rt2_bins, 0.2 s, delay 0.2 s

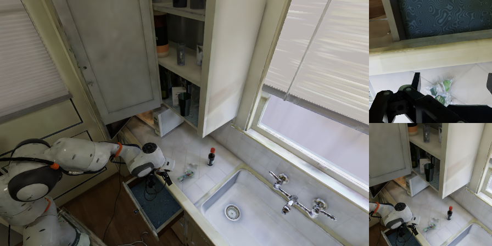R 517 -236 119, 17 -7 -98, 44 90 1, 88. Camera 97 -627 1074, 64 39 -66, 52 -85 0

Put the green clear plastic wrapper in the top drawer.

0 143 117 129 128 128 125 0
